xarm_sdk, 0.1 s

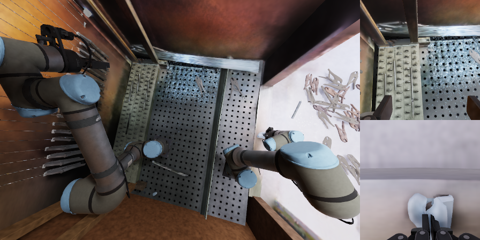R 328 -508 81, 1 0 -100, -100 -10 -1, 6. L 378 549 713, 48 1 -88, 2 -100 0, 88. Camera 187 60 1160, 8 15 -99, 26 -96 -13
right.set_servo_cartesian([327.9, -508.4, 81.0, -179.7, -0.2, -84.3])
right.set_gripper_position(55)
left.set_servo_cartesian([378.2, 548.6, 712.9, 180.0, -28.9, 1.1])
left.set_gripper_position(850)

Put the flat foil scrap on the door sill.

right.set_servo_cartesian([315.1, -507.3, 72.8, -180.3, 0.4, -84.3])
right.set_gripper_position(0)
